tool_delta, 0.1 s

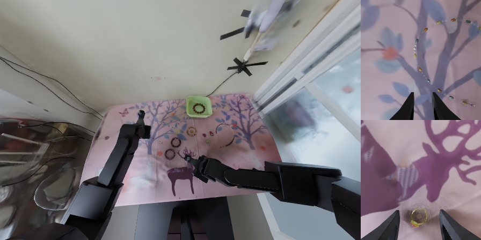R 95 599 48, -20 97 12, 47 -1 88, 43. L -197 540 228, 2 93 37, 100 0 -6, 20. Base. Camera 612, 0 87 50, 100 0 0

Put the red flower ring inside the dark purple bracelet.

R500500500500500500501 L502485499502501495501 B500500500
